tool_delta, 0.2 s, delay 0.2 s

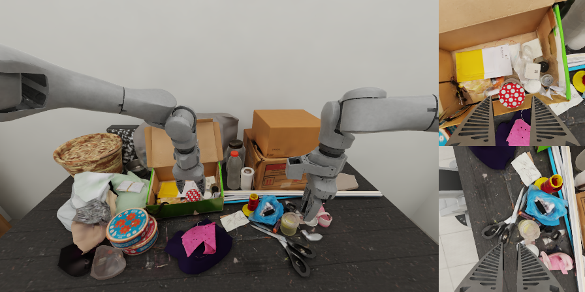R 285 479 389, 0 100 0, 18 0 98, 28. L -105 509 518, -2 97 22, 100 4 -9, 77. Base. Camera 649, 0 50 87, 100 -1 0

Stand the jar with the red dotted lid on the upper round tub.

R500500500500500500501 L501498502500500500501 B500500500
